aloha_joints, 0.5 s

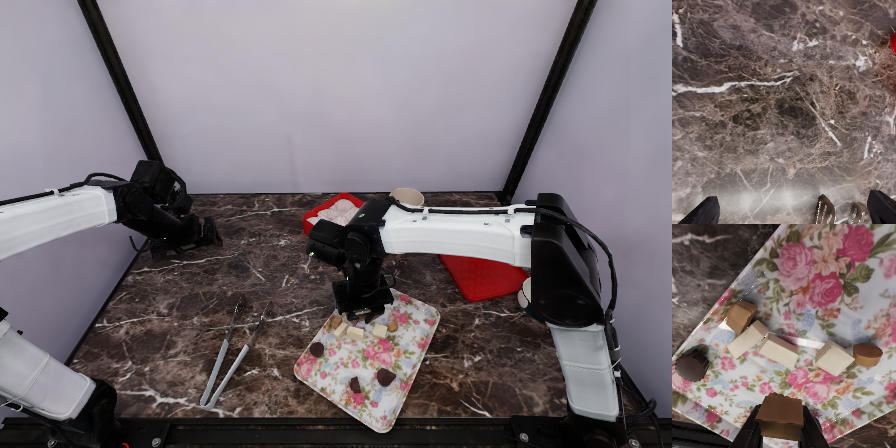R joints 65 120 101 -70 0 49, 194 -42 87, 0 2 -100, 22 -98 -2, 24. L joints -9 86 64 -41 8 -21, 352 319 133, 41 -22 -89, 11 -95 28, 95. Camera -171 -3 652, 76 1 -65, 0 -100 -1
[-0.155, 1.502, 1.117, -0.716, 0.144, -0.367, 1.00, 1.127, 2.094, 1.766, -1.226, 0.004, 0.851, 0.25]

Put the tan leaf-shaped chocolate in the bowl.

[-0.155, 1.502, 1.117, -0.716, 0.144, -0.367, 1.00, 0.681, 1.856, 1.512, -1.239, 0.008, 0.394, 0.14]
